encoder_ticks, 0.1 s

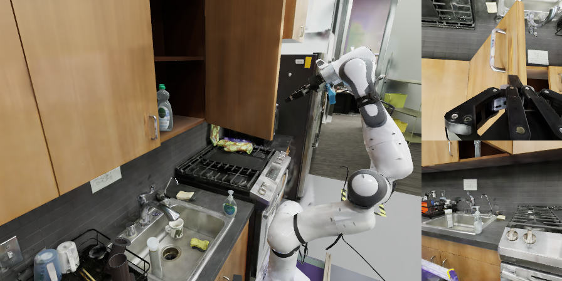R joints -1 -61 -33 -89 1 82 -36, 101 -278 699, 81 6 -58, -9 100 -2, 0. Camera -107 814 880, 46 -82 -34, -87 -49 0
2039,1356,1675,1034,2056,2984,1639,0

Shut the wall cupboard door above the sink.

2148,1437,1599,1165,2050,2923,1603,0
